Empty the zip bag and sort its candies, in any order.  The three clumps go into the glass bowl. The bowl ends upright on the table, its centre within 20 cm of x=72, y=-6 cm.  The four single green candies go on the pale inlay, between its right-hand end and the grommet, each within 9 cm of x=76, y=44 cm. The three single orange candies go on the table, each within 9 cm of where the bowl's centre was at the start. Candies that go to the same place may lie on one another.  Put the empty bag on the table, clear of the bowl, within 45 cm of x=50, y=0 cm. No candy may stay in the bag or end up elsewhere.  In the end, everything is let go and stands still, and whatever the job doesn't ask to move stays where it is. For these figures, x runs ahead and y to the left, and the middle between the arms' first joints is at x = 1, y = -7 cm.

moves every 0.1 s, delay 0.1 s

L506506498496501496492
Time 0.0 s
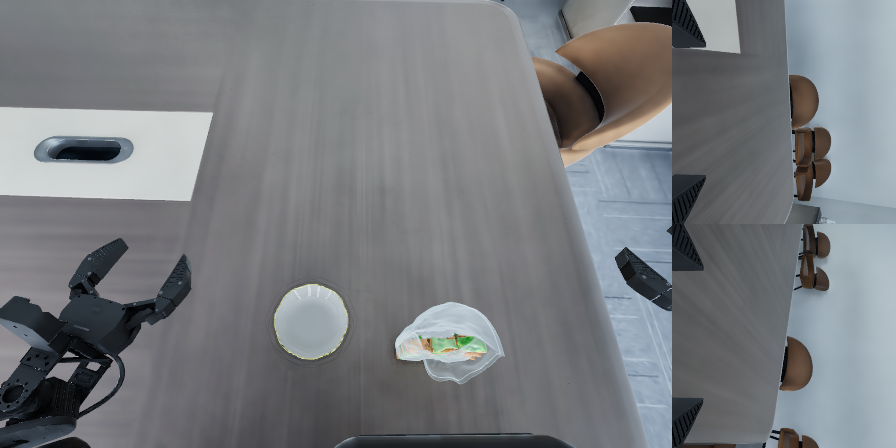C566 R622625307460525588591500541108e601649191 L429630303524525594597499475108e436647170

L512512496492501493492
L520519494487502489476e490500507
L527525491483503485479e487502513
L522527490482503487472
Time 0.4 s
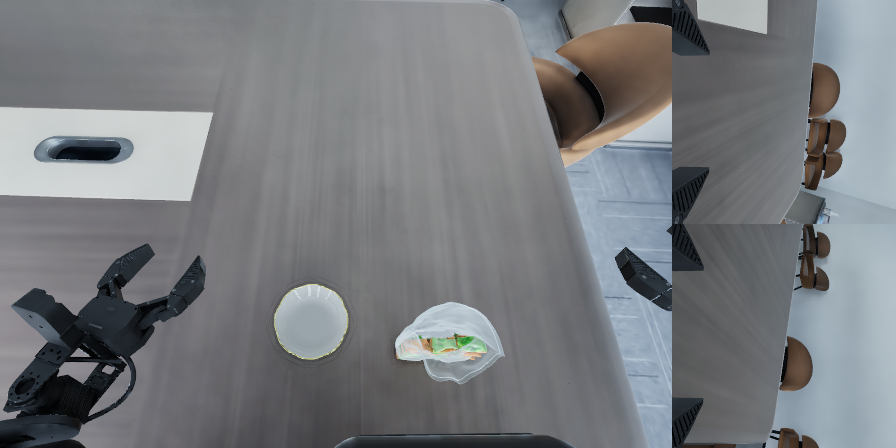C566 R622625307460525588591500541108e601649191 L437637301532535588595481474093e434648173

L518523491484502488481
L513515494488501492483
L509510496492500494490e495504516
L507508496493500495489e488498507
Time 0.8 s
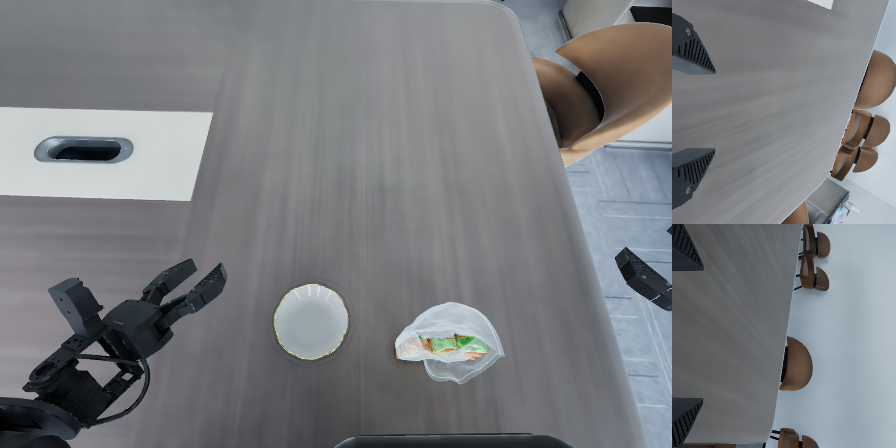C566 R622625307460525588591500541108e601649191 L445646297541548578589461477068e433652183

L505514494490501496493
L507513493490501495489
L509514493489501495492e474485493
L513521487483502494486e457470482
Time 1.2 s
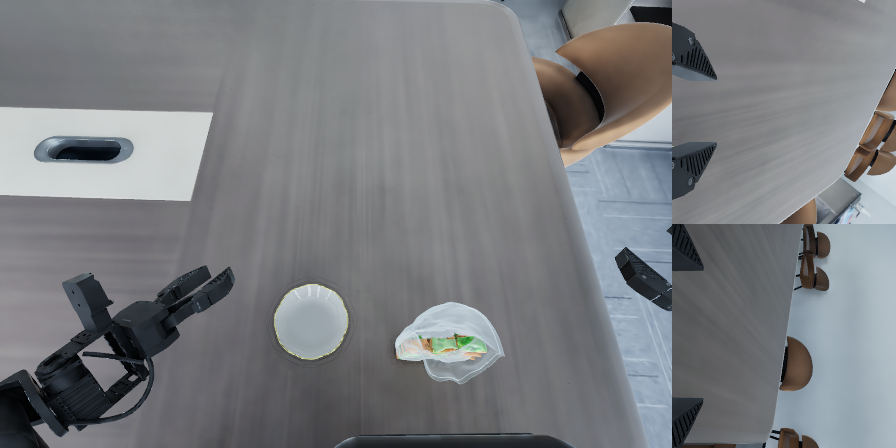C566 R622625307460525588591500541108e601649191 L449650294545554571586452481057e426649185

L516529481478503494489
L517536473472504495485
L519536467468505497489e441444505
L517537464467506499487e446443517
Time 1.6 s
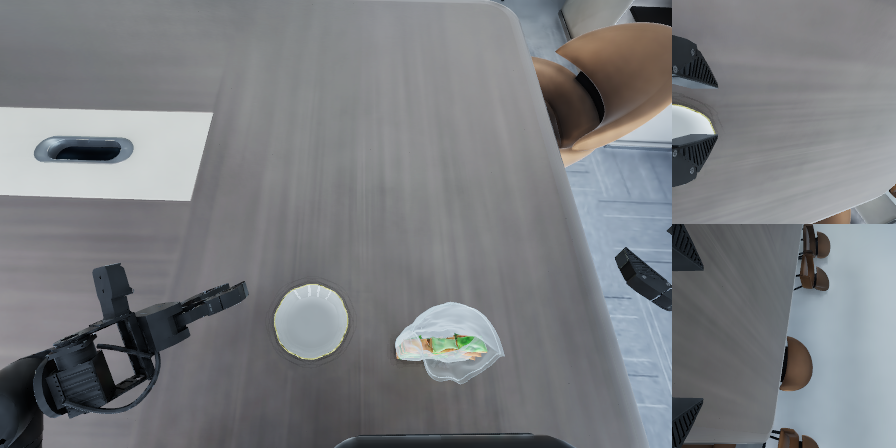C566 R622625307460525588591500541108e601649191 L455659287553569549581441495042e407635182

L516537463468506499491
L511529472475504499492
L507521480482503500495
L503511490491501500500
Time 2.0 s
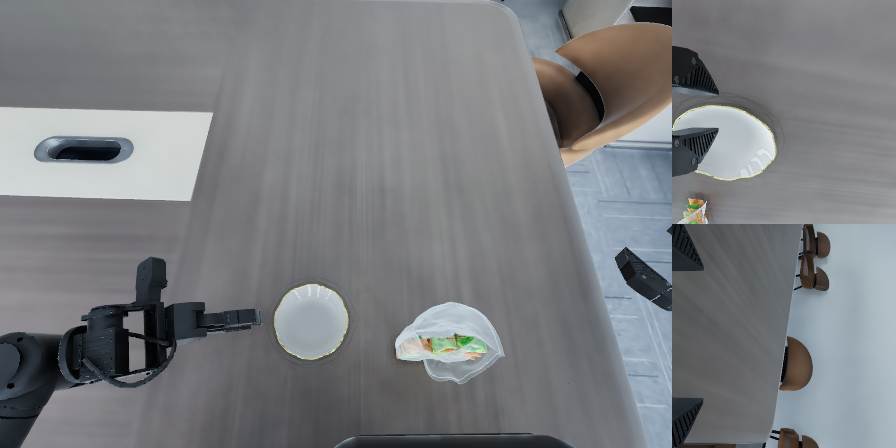C566 R622625307460525588591500541108e601649191 L462671275558580516579440513031e391617191

L500505496
L500501499
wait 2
L505508500
L511515500
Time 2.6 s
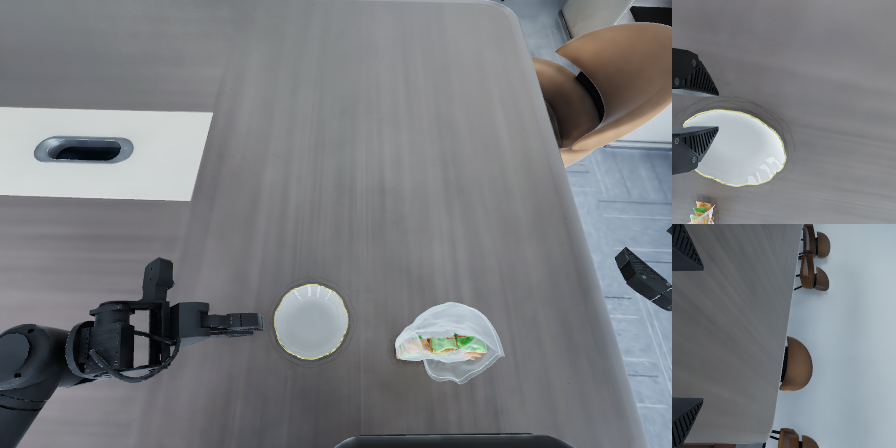C566 R622625307460525588591500541108e601649191 L462673273558581512579441516029e389615193

L518521500
L522524501
L520521500
L516517500
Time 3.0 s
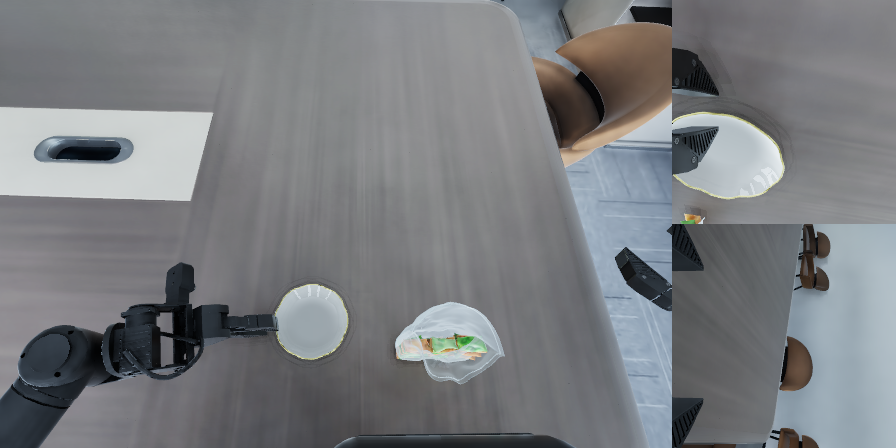C566 R622625307460525588591500541108e601649191 L468682274557581512579441516029e390618195

L510512501
L507508501
L504503501501500500471
L502501501501500500471
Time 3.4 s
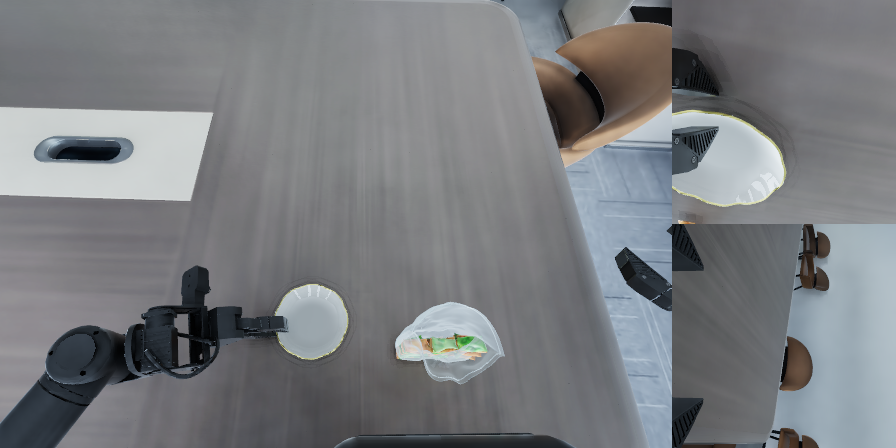C566 R622625307460525588591500541108e601649191 L472687274558581511579441516025e391621197

L501499500500500500480
L498502500500500501495
L498502500500501501495
L498502500500501501495
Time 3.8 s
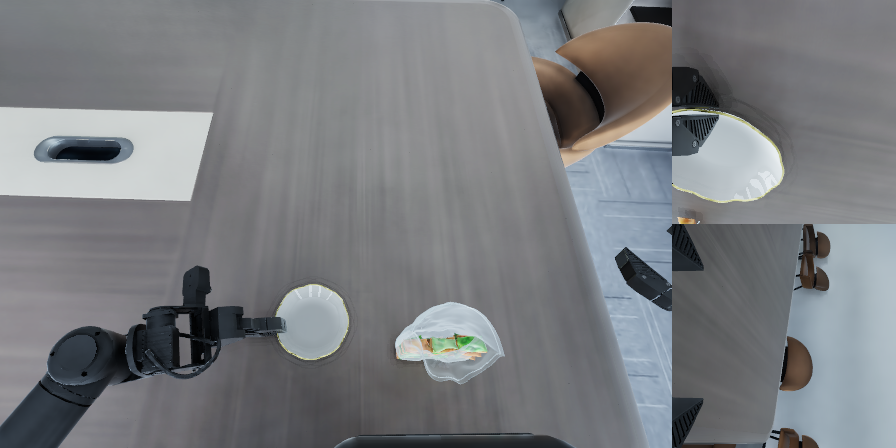C566 R622625307460525588591500541108e601649191 L473686275558580512579440516006e392621197

L498502499
L498502499
L498502499
L499502499
L499502500
L499502500
L499502499
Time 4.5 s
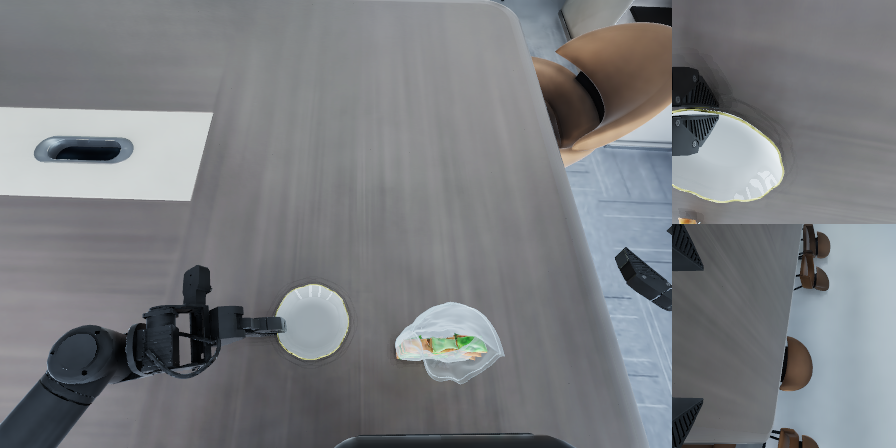C566 R622625307460525588591500541108e601649191 L473686275558580512579441515006e391621197

L499501499
L499501499
L499501499
L499501500
L499501500
hold
L499492501
L499482502500499501495
L501476517501495500495
L504474530501492498495
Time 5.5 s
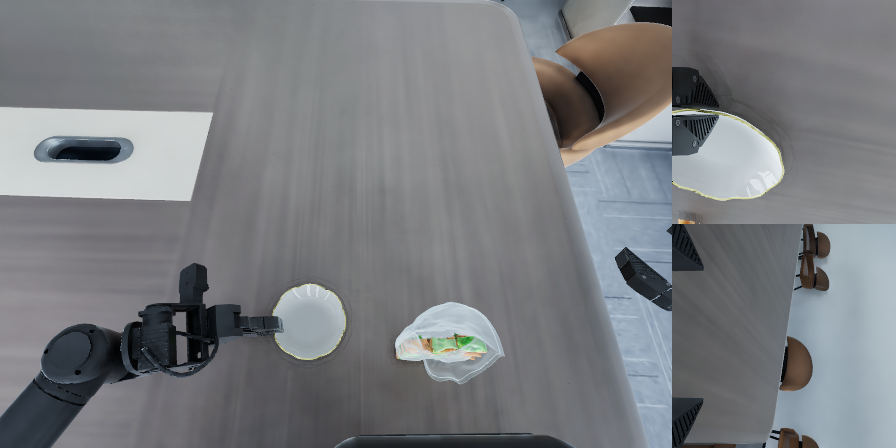C566 R622625307460525588591500541108e601649191 L471684276556582512580443518005e391620199

L505482549501488498496
L506490561502485498496
L505494566502483498496
L507492567501483497496
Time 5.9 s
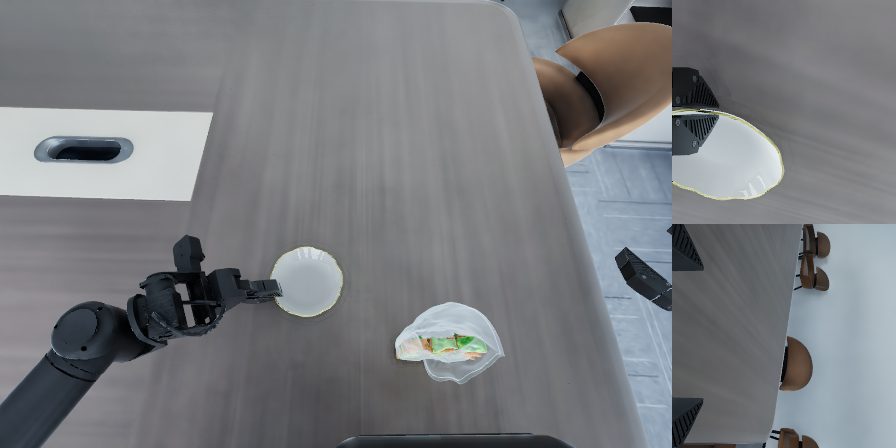C566 R622625307460525588591500541108e601649191 L470680295552583523576444533005e392623207

L508492568501483497496
L508491570502483497496
L507491569502483497496
L506491569502483498496
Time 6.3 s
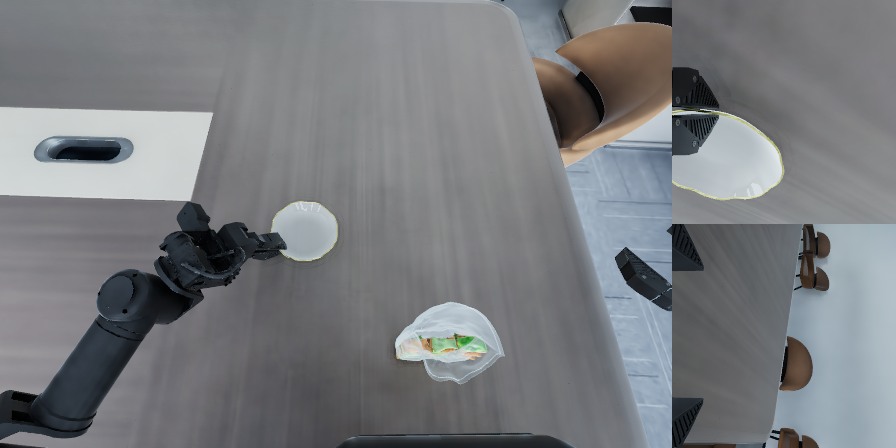C566 R622625307460525588591500541108e601649191 L470680322544583535565444551005e403635220

L507495556502487498496
L508498544502490497496
L505507525502494498496
L505511511502499498496
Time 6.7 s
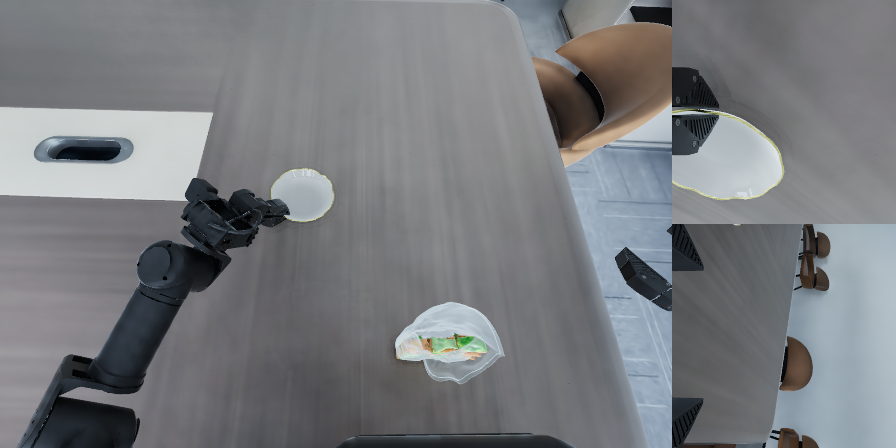C566 R622625307460525588591500541108e601649191 L470682342537582543554443562005e413641231

L505510503
L505506502
L504503501500500498522
L503502500500500499522
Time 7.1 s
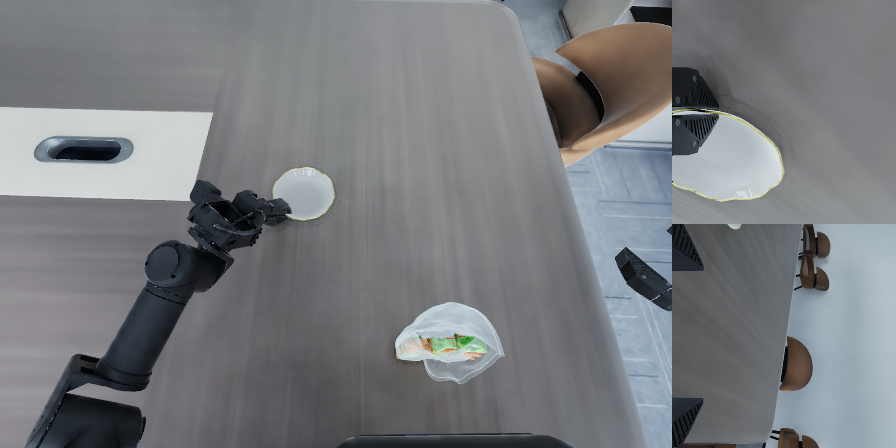C566 R622625307460525588591500541108e601649191 L470686344537581545554442561007e415642232

L504499500500500499518
L505496501501500498507
L506495501
L505495501
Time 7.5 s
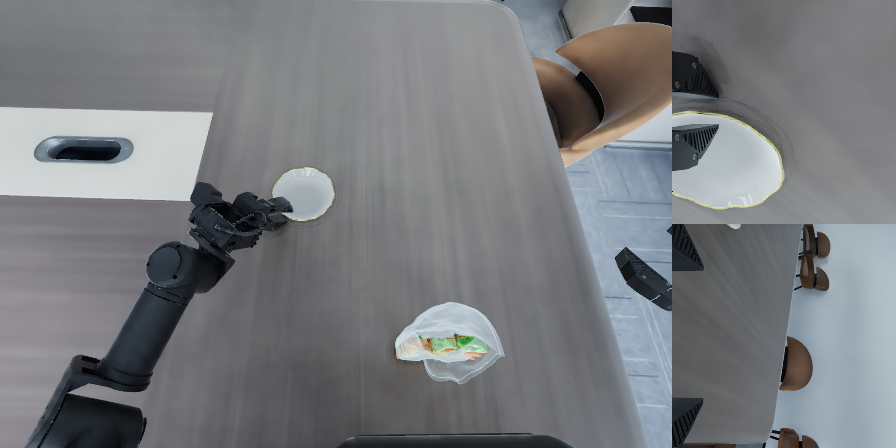C566 R622625307460525588591500541108e601649191 L470687343537582544554442562025e415642232

L503496502
L502497502
L501497501
hold
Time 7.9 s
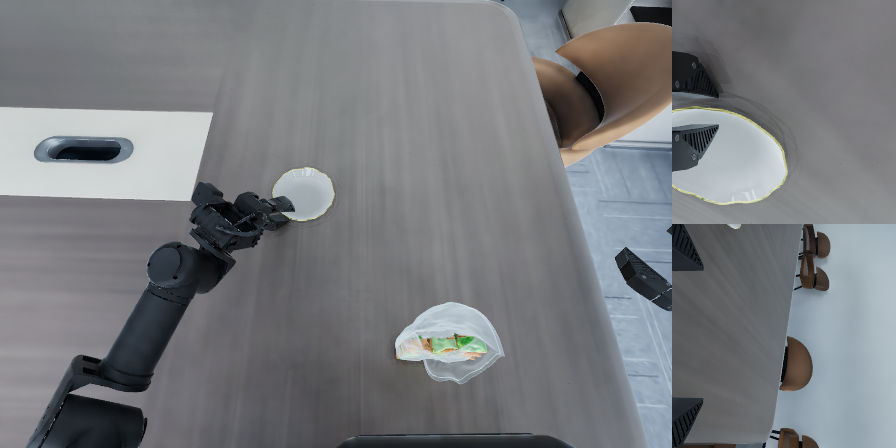C566 R622625307460525588591500541108e601649191 L471687344538581545553441561025e415642232

hold
hold
hold
L496492496
L492484491
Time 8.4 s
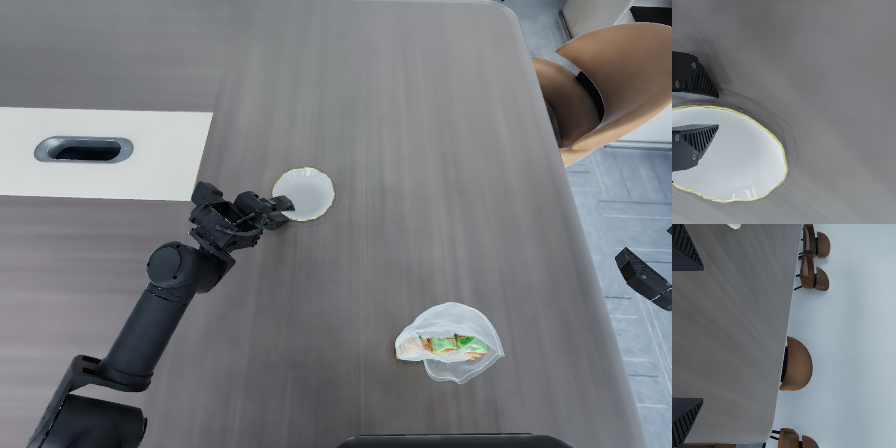C566 R622625307460525588591500541108e601649191 L471686343538581545553441561025e414642231

L483476483504505504500
L479472476509510507500
L479479477514516510509
L483490478516521513509
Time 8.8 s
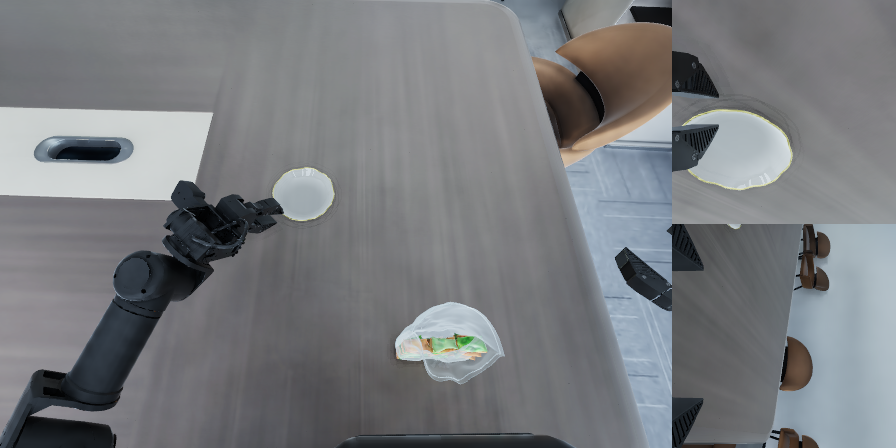C566 R622625307460525588591500541108e601649191 L465676337538579548562440549026e406637225

L482496478517521515512
L483496478518521514508
L484496477517522514510
L484496477516522515507
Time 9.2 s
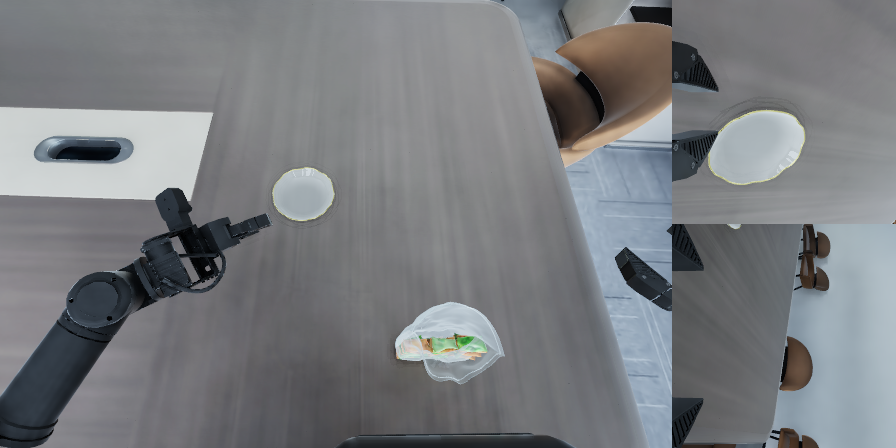C566 R622625307460525588591500541108e601649191 L458672328539572557584447510038e394625215

L484496478516521514509
L485497478516520514507
L485497479516519513509
L487497479515519512507
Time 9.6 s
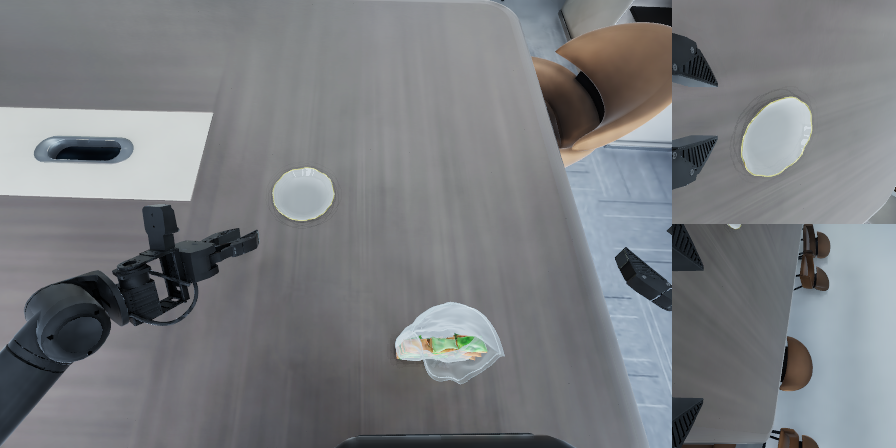C566 R622625307460525588591500541108e601649191 L452669321543566562590468472048e387612206

L486497480514518512509
L486496481514517511506
L488497484512514509507
L491498487509511507500
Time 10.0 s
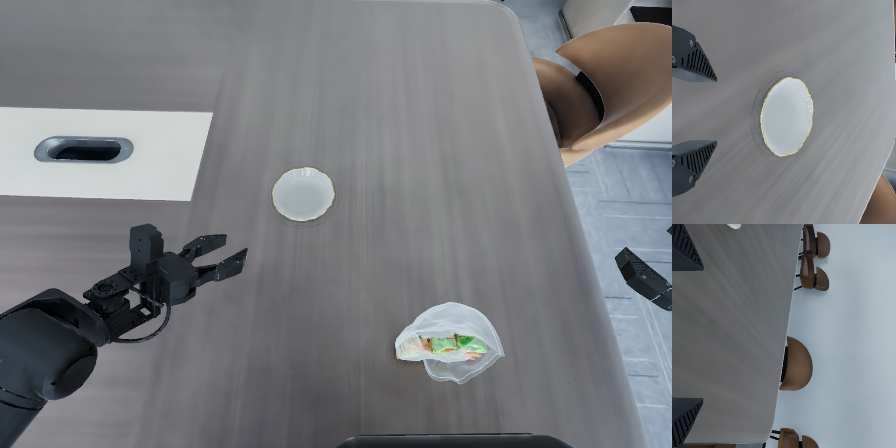C566 R622625307460525588591500541108e601649191 L447667313549560563582492444057e387610195

L496499493505506504500
L498501497
hold
hold
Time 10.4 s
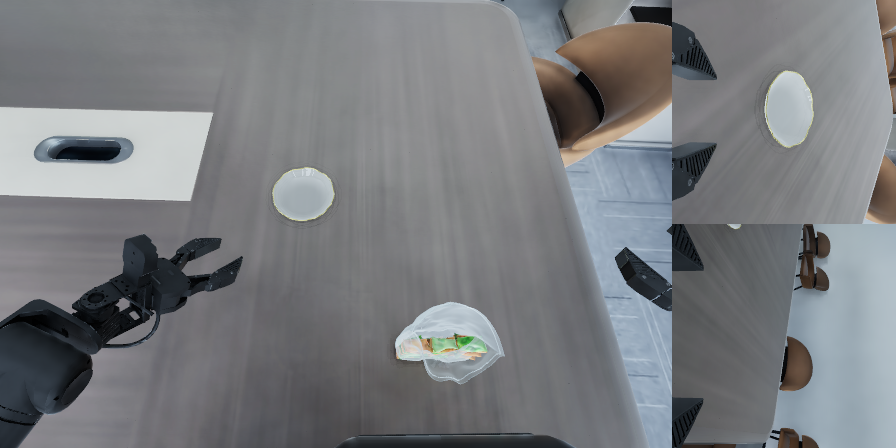C566 R622625307460525588591500541108e601649191 L446667311551559563578500437060e387610191

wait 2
R498500501500499500500e501499500
R492501503501495499500e505498499
R483502505501490498500e509495497
R474506506501486498500e514493496
R467509505501483497500e517490495
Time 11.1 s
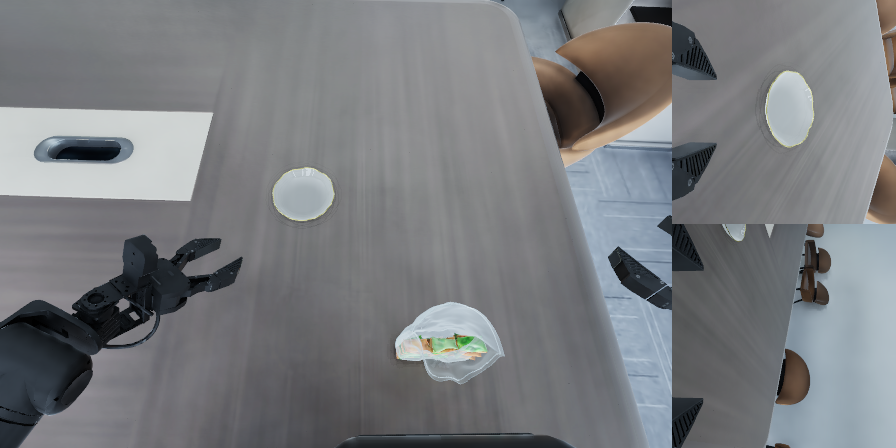C566 R617625308452524584587498550108e604648190 L446667311551559563578500437060e388610191

R462513502501480497500e521488494
R459517499501477498500e524485495
R458522493500475499500e526483496
R458527487500475499500e527481496
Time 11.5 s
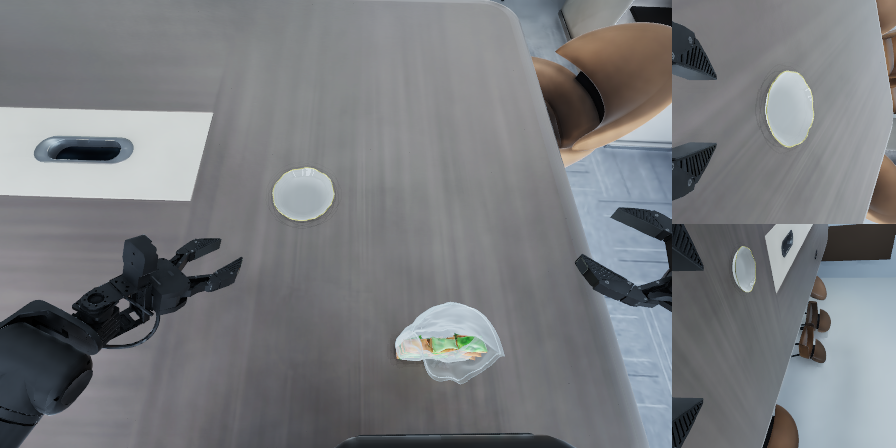C566 R601629308430523567568492573108e612643189 L446667311551559563578500437060e388610191

R461530480499475500500e526479496
R465534473498476501500e526478498
R472535469498478502500e525477499
R478537464497479502500e524477500
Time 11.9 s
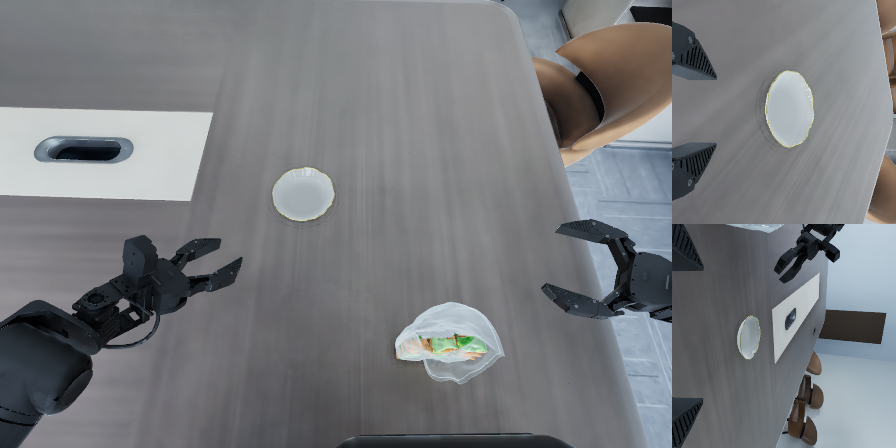C566 R586640299411522539538491592108e623634188 L446667311551559563578500437060e388610191

R485538461496481502500e523477502
R491536459496484502500e521477503
R497534459496486501500e518478503
R501532460496488501500e516480505
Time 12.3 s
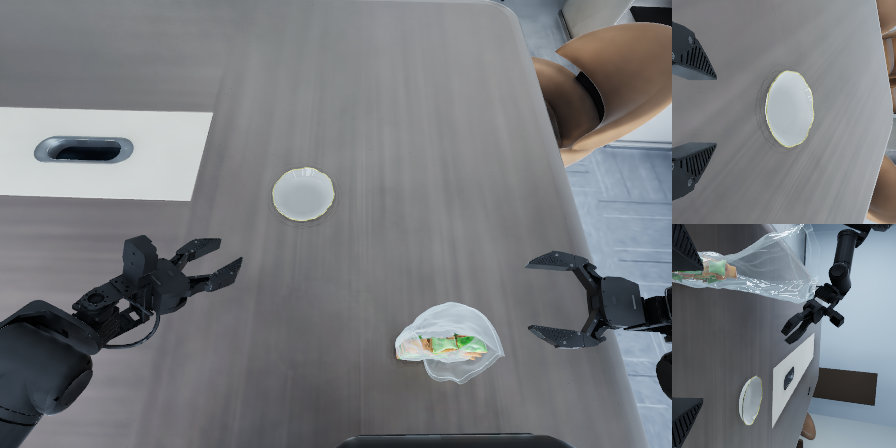C566 R580653283403520514513494599108e631625189 L446667311551559563578500437060e388610191

R504528463496490500500e514482505
R506524466496492499500e511485504
R507518472497493499500e509488504
R506513479498495500500e507491504
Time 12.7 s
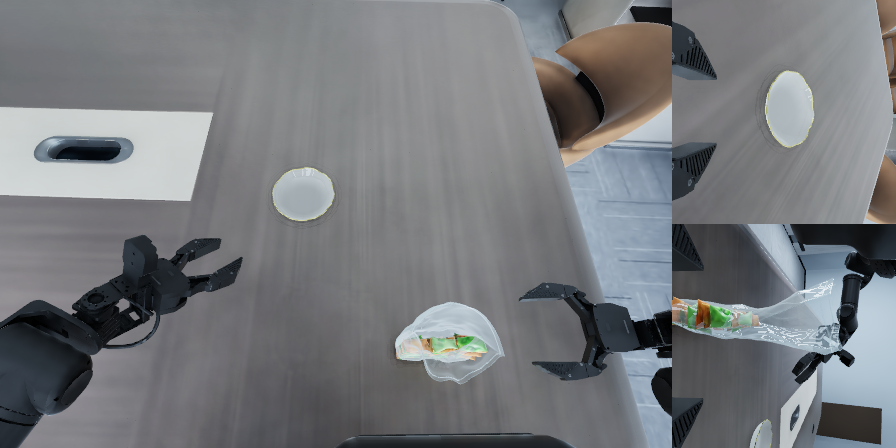C566 R582663269402520500499498600108e636619191 L446667311551559563578500437060e388610191

R503508488e504494503
R501504494e502497500
R501502498
hold
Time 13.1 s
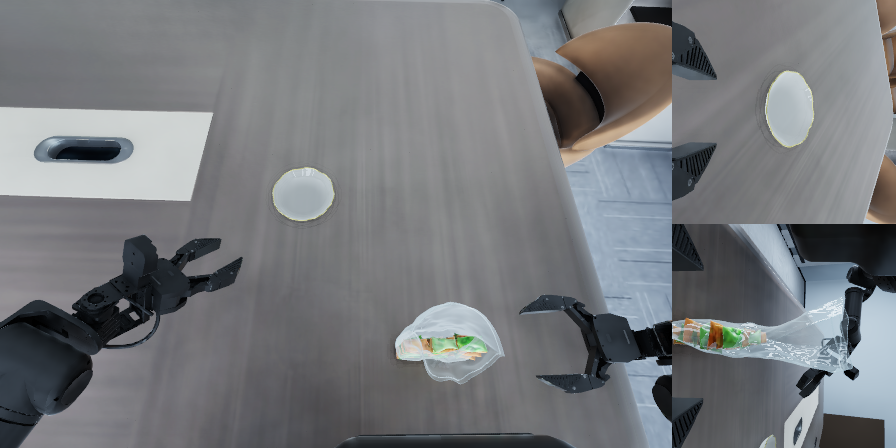C566 R584666265402520496496499600108e638617192 L446667311551559563578500437060e388610191

hold
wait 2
R493503500499500501500
R487508500499500503500
R477510500500500504500
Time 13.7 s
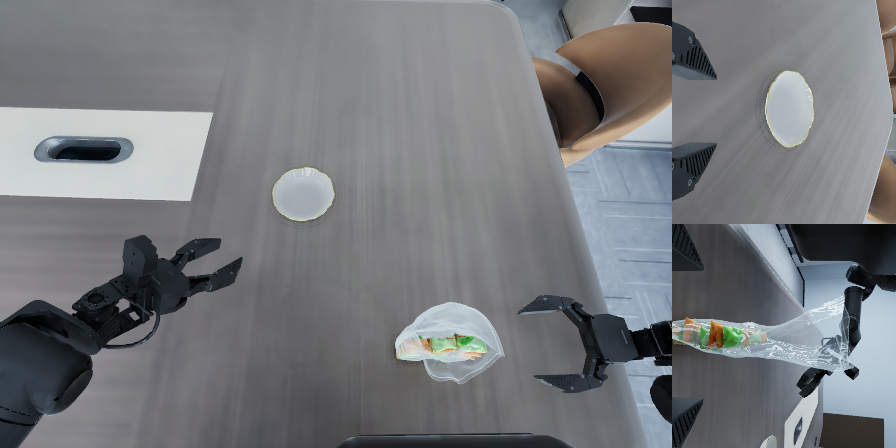C566 R582666265402519496496500600108e638617192 L446667311551559563578500437060e388610191

R469509500500500503500e498506506
R466504500e502499505
R467503497
R473501497
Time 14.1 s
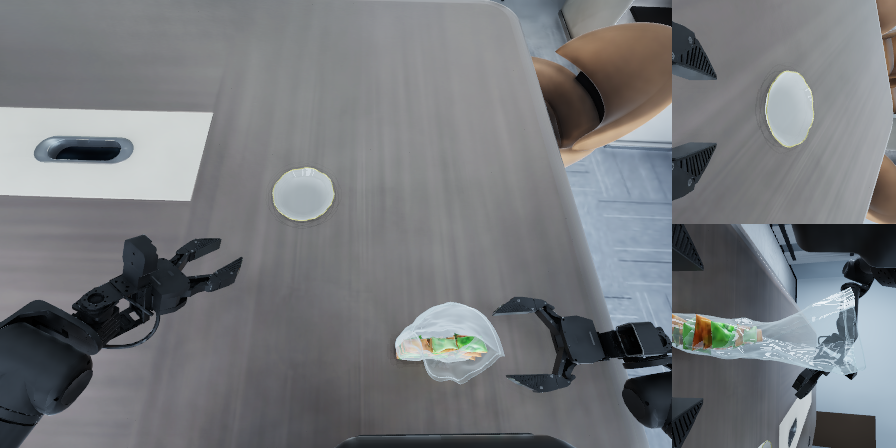C566 R570669265401516497497500600108e636620193 L446667311551559563578500437060e388610191

R478500498
R488501499500499501460
R496501499500499501460
R500500500500500500460
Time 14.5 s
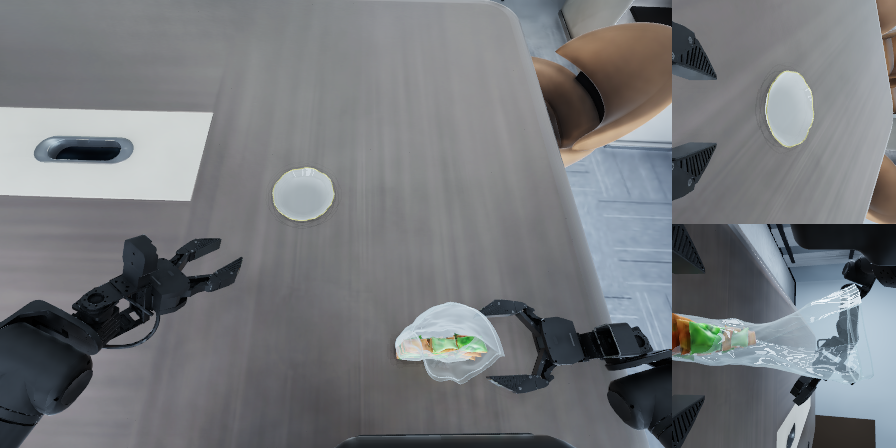C566 R563670264401516496496500600097e636621193 L446667311551559563578500437060e388610191

R500500500500501500460
R500500500500500500460
R500500500500500500460
R500500500500500500460
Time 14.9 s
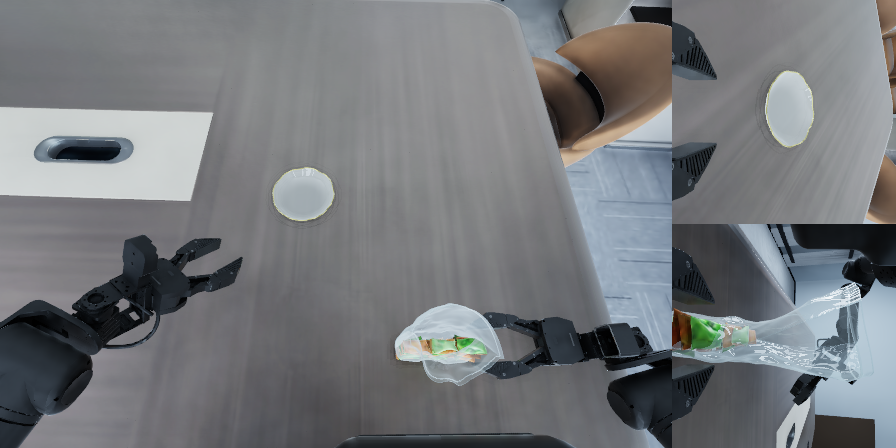C566 R563670264401516496496500600058e636621193 L446667311551559563578500437060e388610191

R500500500500500500460
R500500500500500500460
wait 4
R496494502
R491489504
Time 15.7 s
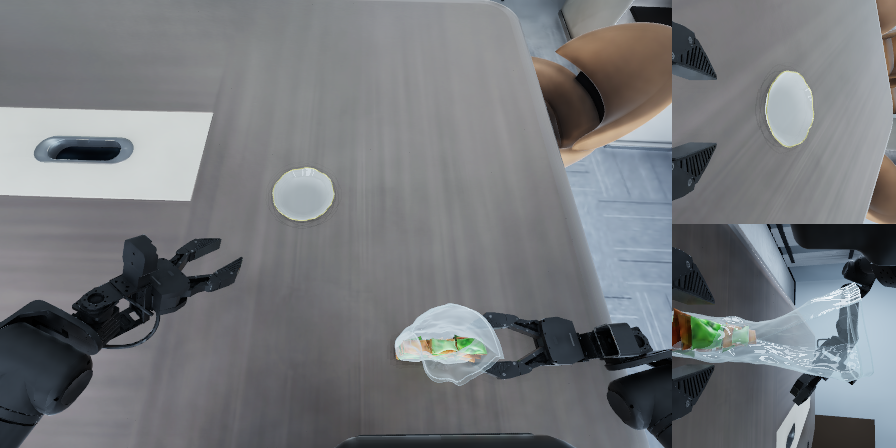C566 R563670264401516496496500600058e636620193 L446667311551559563578500437060e388610191

R481483510501505499490
R473481514502509499490
R463485516504516499490
R456491520505523499490
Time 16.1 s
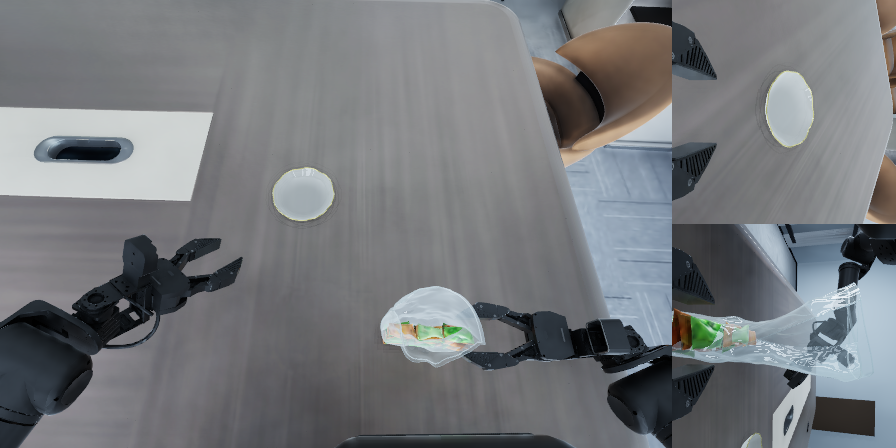C566 R554664270402517508508498600058e636618189 L446667311551559563578500437060e388610191

R453493519505525500490
R452492520506525500490
R454491518510522498490
R458491517514519495490
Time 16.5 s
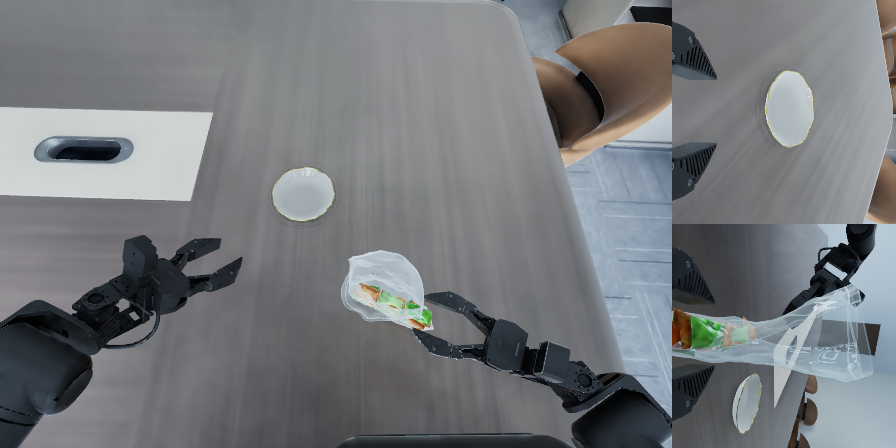C566 R537663280412519544543487589058e628623177 L446667311551559563578500437060e388610191

R468493514518512492490
R475494510521507489490
R484498507522503486490
R488499505522501486490
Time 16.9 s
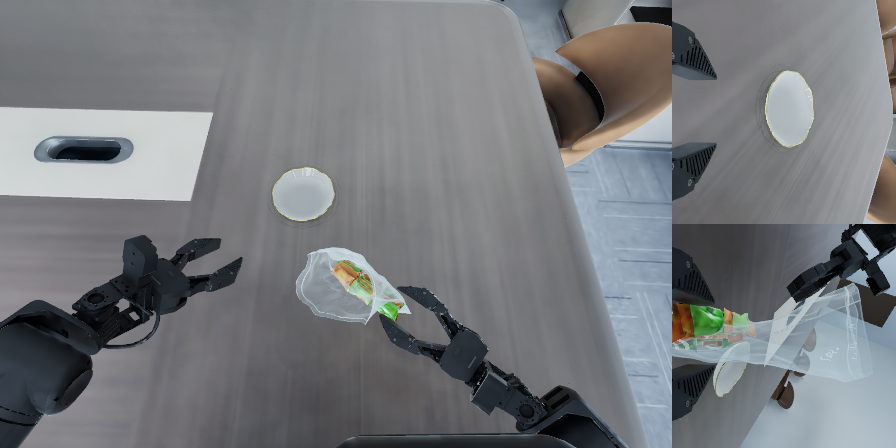C566 R525662285424516563552457574058e617631172 L446667311551559563578500437060e388610191

R491500505522500485490
R491500504522500485490
R492500504522500484490
R492500504522499484490
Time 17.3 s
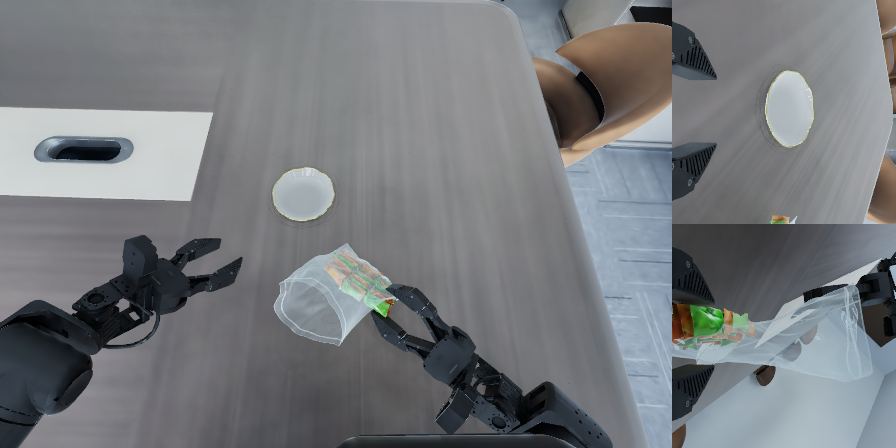C566 R522663286427511568538425553058e614634174 L446667311551559563578500437060e388610191

R491500505522499485490
R491500505522500485490
R491500504522500484490
R492500505522500484490
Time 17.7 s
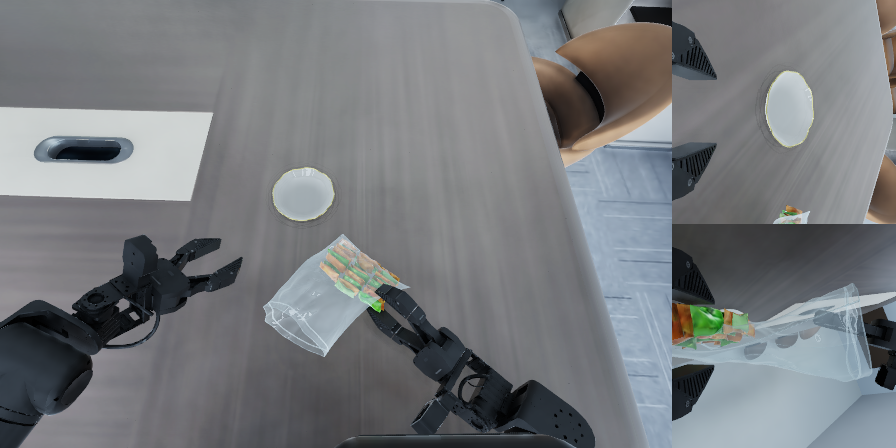C566 R518664288429505570517405525058e611637176 L446667311551559563578500437060e388610191

R492500505521500485490
R492500505521500485490
R493499503517500489490
R494499503512500492490
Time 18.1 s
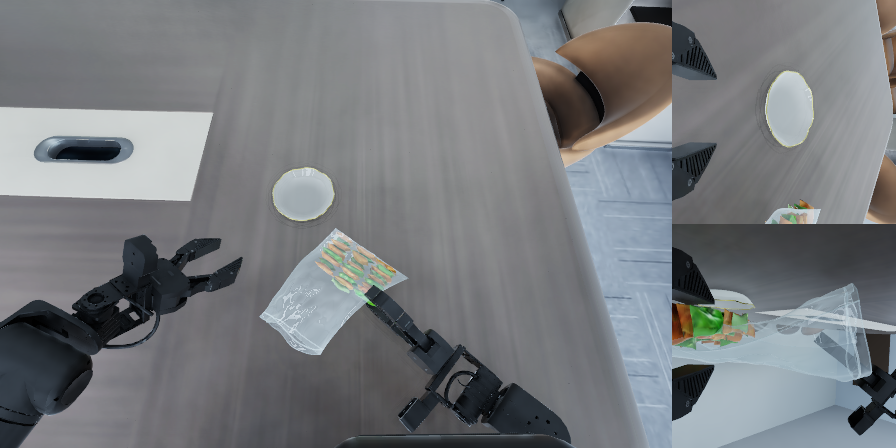C566 R515665289429499571495400494058e609639177 L446667311551559563578500437060e388610191

R497499502506500496490
R499498501
hold
hold
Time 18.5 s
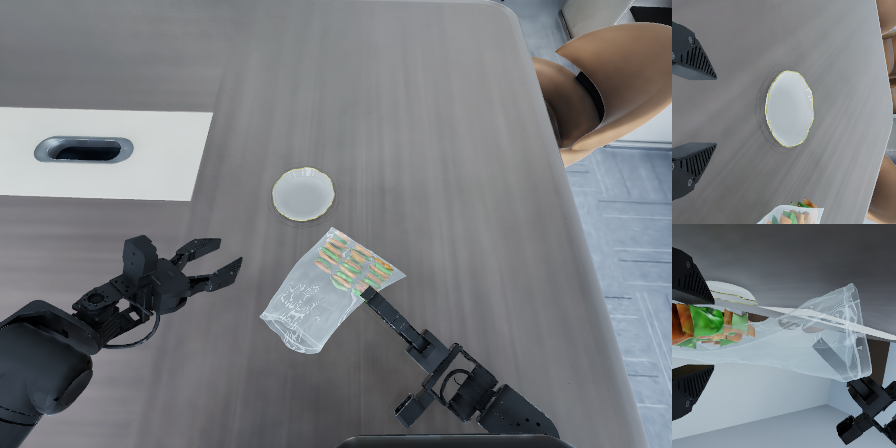C566 R514665290429498571490401486058e608640178 L446667311551559563578500437060e388610191

R499498500
R499498500
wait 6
R499499499501500499490
R499499498503500498490
R498499497503500498490
R498500497503500497490
R499499498503500497490
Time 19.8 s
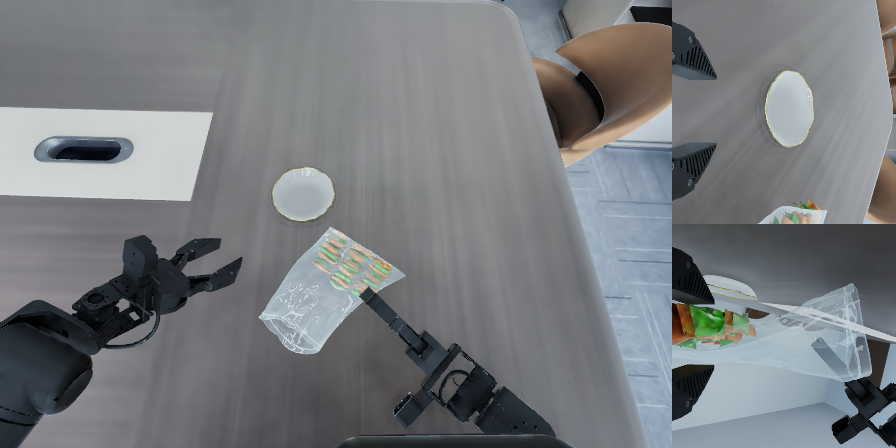C566 R514664289429496570487402482058e608640177 L446667311551559563578500437060e388610191

R500498499502500498490
R500498499502500498490
R500499499503500498490
R504499504502500498490
